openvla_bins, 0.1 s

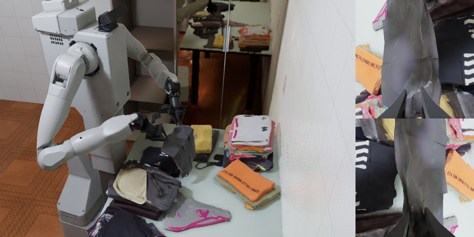R -66 104 1864, 64 44 63, 76 -24 -60, 17. L 5 27 1979, 15 98 -14, -75 21 63, 16. Camera 1389, 0 -83 -56

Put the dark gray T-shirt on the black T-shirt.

120 132 135 128 128 128 0 121 131 134 128 128 128 0
